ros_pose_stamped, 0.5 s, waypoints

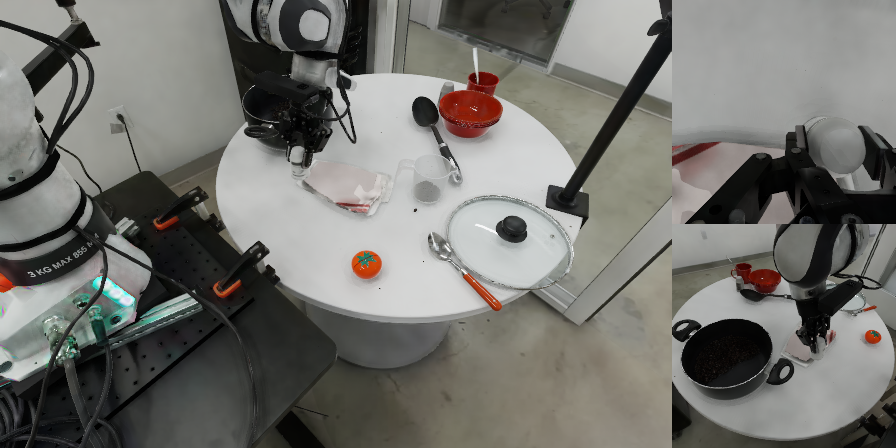R 431 47 95, -41 -6 -91, -11 99 -2, 40. Camera 49 -466 604, 45 48 -76, 69 -72 -4
pose: {position: {x: 0.4309, y: 0.0466, z: 0.0953}, orientation: {x: 0.049, y: -0.976, z: 0.020, w: 0.213}}
gripper: {position: 0.0404}

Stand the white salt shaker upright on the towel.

pose: {position: {x: 0.4995, y: 0.0454, z: 0.0654}, orientation: {x: 0.055, y: -0.972, z: 0.017, w: 0.228}}
gripper: {position: 0.0001}
